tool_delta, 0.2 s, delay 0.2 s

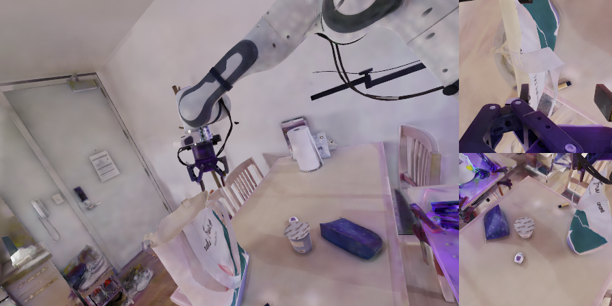R -163 243 642, -14 99 -7, 99 14 -6, 72. Camera 613, -9 23 97, 92 39 0

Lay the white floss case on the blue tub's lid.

R538556517499502502501
